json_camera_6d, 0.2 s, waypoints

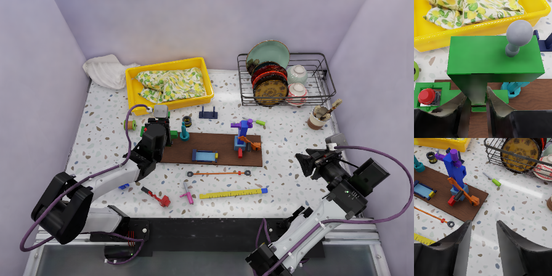R 299 45 801, -42 -66 62, 90 -38 21, 32. L -162 -39 975, 4 -65 76, 100 3 -2, 18. Camera 966, 1 -49 -87
{"right": {"position": [0.299, 0.045, 0.801], "rotation": [-0.097, -0.646, -0.757, 0.904, -0.375, 0.205], "gripper": 0.032}, "left": {"position": [-0.162, -0.039, 0.975], "rotation": [0.011, -0.763, -0.647, 0.999, 0.032, -0.021], "gripper": 0.018}}

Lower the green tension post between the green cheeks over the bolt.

{"right": {"position": [0.299, 0.045, 0.802], "rotation": [-0.094, -0.648, -0.756, 0.907, -0.368, 0.203], "gripper": 0.033}, "left": {"position": [-0.162, -0.034, 0.983], "rotation": [0.017, -0.770, -0.638, 0.999, 0.033, -0.013], "gripper": 0.003}}
